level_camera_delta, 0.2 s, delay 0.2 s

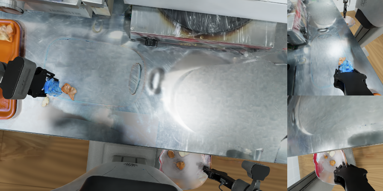R 274 869 -305, -47 87 15, 83 49 -26, 4. L -266 735 14, 38 91 -15, -38 1 -93, 37. Camera 808, 4 100 -2, 100 -4 0

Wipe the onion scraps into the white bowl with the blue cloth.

R500500500500500500496 L473500507500496501463
